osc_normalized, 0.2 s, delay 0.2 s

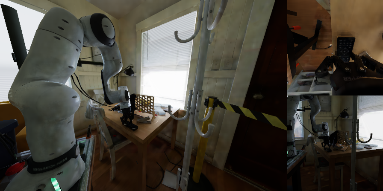R 353 286 18, 9 -19 -98, 90 44 0, 55. Camera 176 -372 439, 42 88 -22, 90 -43 2

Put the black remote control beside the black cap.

[0.000, 0.000, 0.000, 0.000, 0.000, 0.000, 0.67]
